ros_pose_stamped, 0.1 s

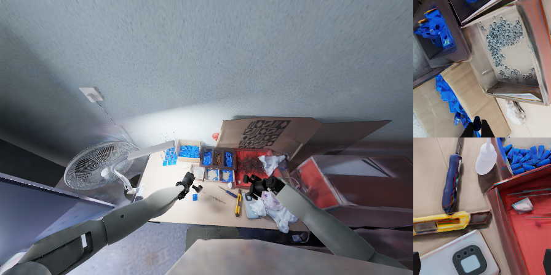R 381 -213 145, 17 39 -90, 92 -39 0, 89. L 472 159 128, 70 -23 -68, -52 49 -70, 6. Base. Camera 162 59 984, 60 0 -80, 0 -100 0
right_pose: {position: {x: 0.3806, y: -0.2134, z: 0.1445}, orientation: {x: -0.813, y: -0.539, z: -0.182, w: 0.121}}
right_gripper: {position: 0.0890}
left_pose: {position: {x: 0.4719, y: 0.1592, z: 0.1276}, orientation: {x: -0.417, y: 0.815, z: -0.284, w: 0.284}}
left_gripper: {position: 0.0057}
base: {forward: 0.0000, left: 0.0000, turn_left: 0.000}

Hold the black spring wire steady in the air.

right_pose: {position: {x: 0.3669, y: -0.1890, z: 0.1459}, orientation: {x: -0.806, y: -0.547, z: -0.184, w: 0.133}}
left_pose: {position: {x: 0.4652, y: 0.1710, z: 0.1312}, orientation: {x: -0.427, y: 0.796, z: -0.305, w: 0.303}}
left_gripper: {position: 0.0000}
base: {forward: -0.0003, left: 0.0003, turn_left: 0.000}
